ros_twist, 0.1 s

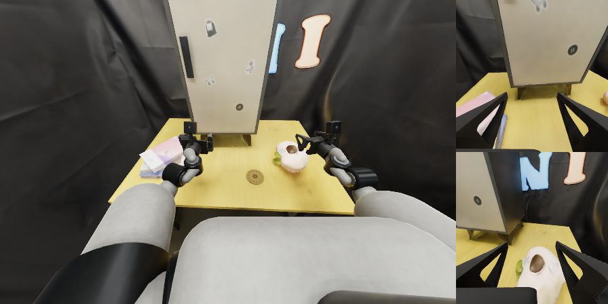R 521 -288 251, 98 20 -8, 20 -98 0, 89. L 523 186 251, 99 -10 -8, -11 -99 0, 89. Base. Camera 63 61 597, 71 1 -70, 0 -100 -1

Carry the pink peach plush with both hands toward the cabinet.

right_twist: {linear: {x: 0.000, y: 0.000, z: 0.000}, angular: {x: 0.00, y: 0.00, z: 0.00}}
right_gripper: {position: 0.089}
left_twist: {linear: {x: 0.000, y: 0.000, z: 0.000}, angular: {x: 0.00, y: 0.00, z: 0.00}}
left_gripper: {position: 0.089}
cmd_vel: {linear: {x: 0.048, y: -0.013}, angular: {z: 0.00}}
